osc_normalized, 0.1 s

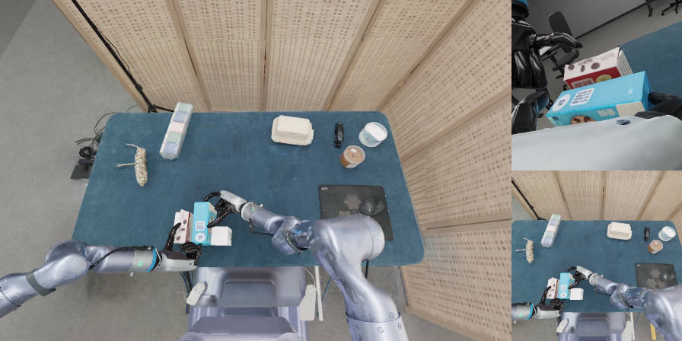R 348 130 152, -43 89 -13, 81 33 -48, 100, tips -1 71 139, -8 158 142, -18 87 88, -34 86 78, -50 86 70. L 277 179 161, 82 -9 -57, -52 -53 -67, 95, tips -8 75 135, 0 156 141, 15 84 91, 30 86 77, 46 87 67. Camera 235 -35 856, 36 0 -93, 1 -100 0

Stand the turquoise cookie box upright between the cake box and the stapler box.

[0.000, 0.002, -0.001, 0.000, 0.000, 0.000, -1.00, 0.000, 0.000, 0.000, 0.000, 0.000, 0.000, 0.000, 0.000, 0.000, 0.000, 0.000, 0.000, 0.000, 0.000, 0.000, 0.000, 0.000, 0.000, 0.003, 0.003, 0.003, -1.00, 0.000, 0.000, 0.000, 0.000, 0.000, 0.000, 0.000, 0.000, 0.000, 0.000, 0.000, 0.000, 0.000, 0.000, 0.000]
